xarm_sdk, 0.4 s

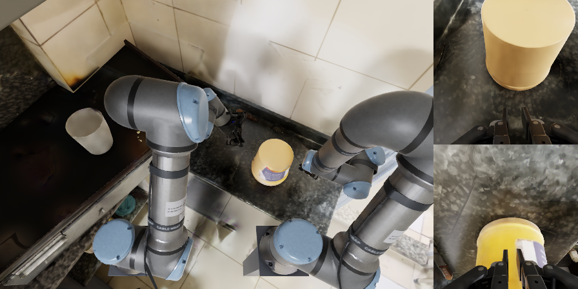R 344 -401 125, 22 52 -82, -92 40 0, 14. L 464 -139 132, -18 -50 -85, -95 31 2, 22. Camera -109 -37 1134, 49 1 -87, 0 -100 -1
right.set_servo_cartesian([343.7, -401.2, 125.0, 179.9, 34.7, -113.4])
right.set_gripper_position(140)
left.set_servo_cartesian([463.7, -138.8, 131.7, 178.3, -32.3, -106.9])
left.set_gripper_position(210)

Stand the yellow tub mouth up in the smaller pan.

right.set_servo_cartesian([343.5, -401.1, 124.9, 179.8, 34.7, -113.4])
right.set_gripper_position(142)
left.set_servo_cartesian([440.6, -172.7, 113.6, 180.0, -34.9, -113.3])
left.set_gripper_position(209)
